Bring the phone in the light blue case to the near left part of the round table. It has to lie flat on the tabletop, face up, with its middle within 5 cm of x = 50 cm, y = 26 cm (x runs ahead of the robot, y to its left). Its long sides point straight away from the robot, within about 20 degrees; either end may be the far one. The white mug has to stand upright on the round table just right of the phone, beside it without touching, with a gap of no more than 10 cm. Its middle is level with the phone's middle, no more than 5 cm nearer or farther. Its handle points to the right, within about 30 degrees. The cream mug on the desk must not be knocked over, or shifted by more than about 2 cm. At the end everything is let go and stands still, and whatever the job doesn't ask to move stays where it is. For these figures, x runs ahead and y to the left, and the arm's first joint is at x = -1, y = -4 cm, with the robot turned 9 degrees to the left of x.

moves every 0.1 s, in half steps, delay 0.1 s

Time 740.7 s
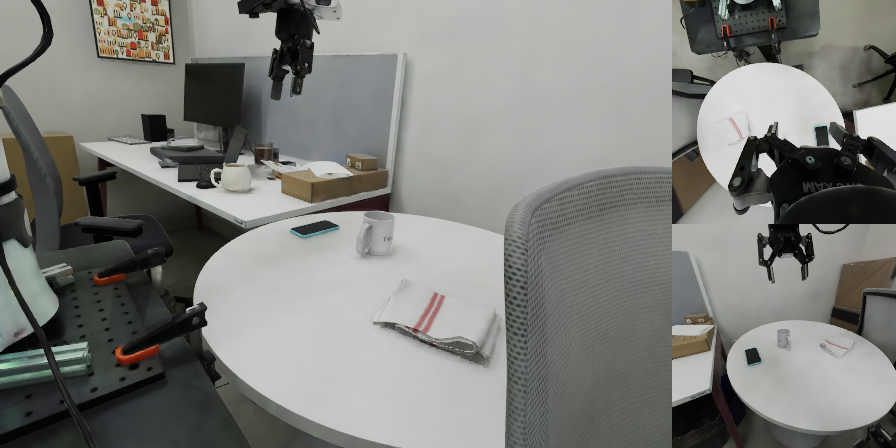C519 R473507449488598482446509583088e419405363

R524558558504498493500
R526564565504496493500
R521552553504496495500
R523556555504496495500
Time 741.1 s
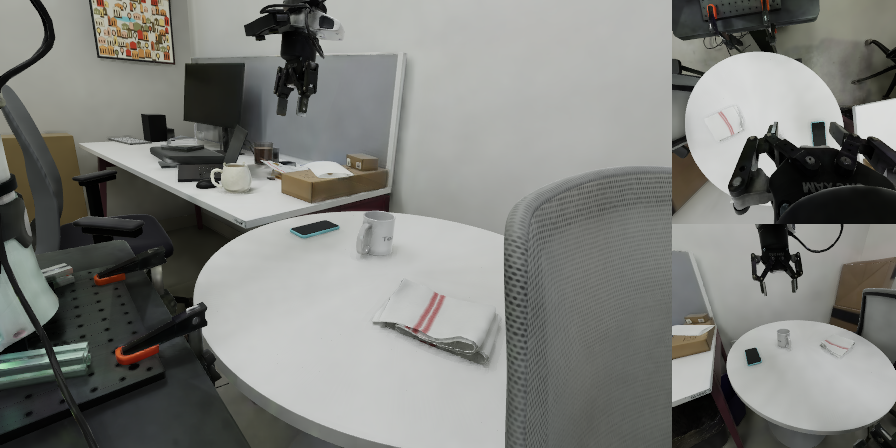C519 R475515456490598484444507583088e424408369

R523558560504498495500
R525564567504496493500
R521552555502498494500
R522558557502498494500
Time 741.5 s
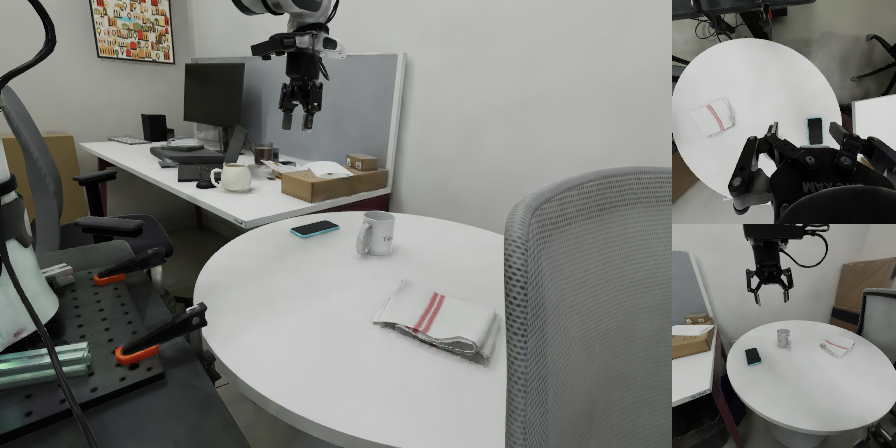C519 R478524464491599486442506581088e429412375

R523560560504498495500
R527566567506496494500
R523554553504498495500
R524558556504498495500
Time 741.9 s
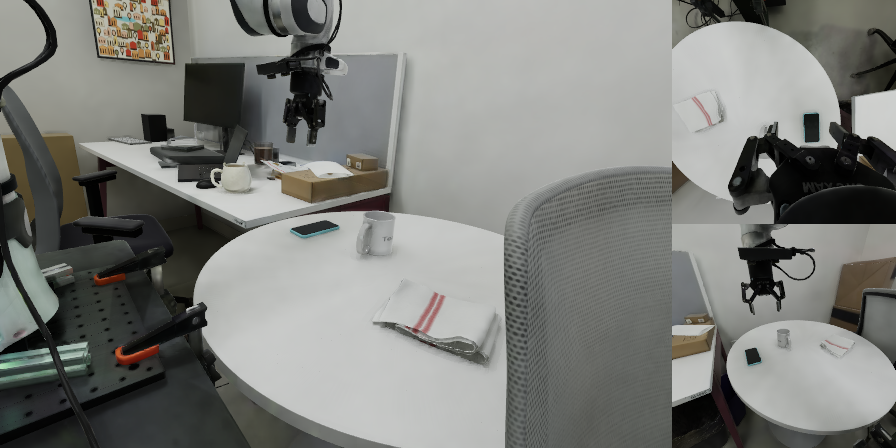C519 R479531471492599488441505580088e433417380

R525560560504498493500
R529566568504496493500
R525554554504498493500
R526560556504498493500
